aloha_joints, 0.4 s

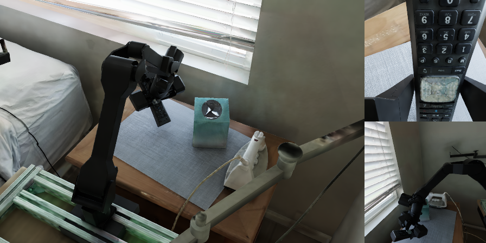R joints 7 133 87 -27 -22 -50, 471 121 86, 23 41 -88, 87 -49 0, 44. Camera -325 -394 934, 63 32 -71, 45 -89 0
[0.119, 2.319, 1.522, -0.468, -0.389, -0.878, 0.51]

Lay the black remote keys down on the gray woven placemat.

[0.099, 2.129, 0.987, 0.332, -0.346, -0.341, 0.38]
